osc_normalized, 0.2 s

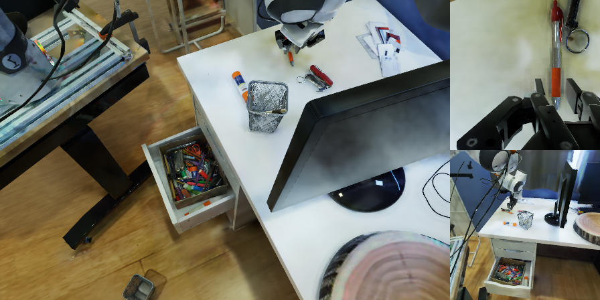R 408 584 47, -27 22 -94, 69 72 -3, 30. Camera 692 -46 666, -30 35 -89, 75 66 0

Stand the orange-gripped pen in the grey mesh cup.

[-0.011, 0.013, -0.052, -0.003, 0.007, 0.004, 0.32]
